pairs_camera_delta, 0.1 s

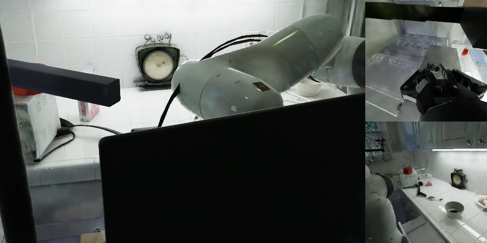R 282 309 1216, -92 14 36, -31 -84 -46, 30. Camera 648, 0 -90 -43

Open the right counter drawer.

position x=+0 y=-1 z=-1 rotation rx=+0.1 ry=-0.6 rz=+0.0 grip=-30
